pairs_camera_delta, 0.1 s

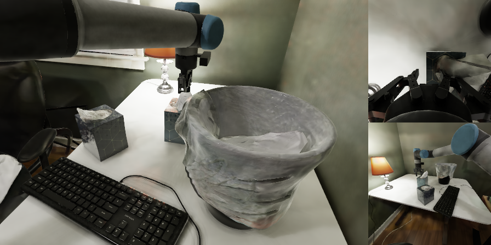R 4 -100 791, -2 85 52, -22 51 -83, 60. Camera 481, 2 -85 -53

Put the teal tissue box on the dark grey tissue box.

position x=+0 y=+6 z=+4 rotation rx=+0.2 ry=+0.1 rz=+0.1
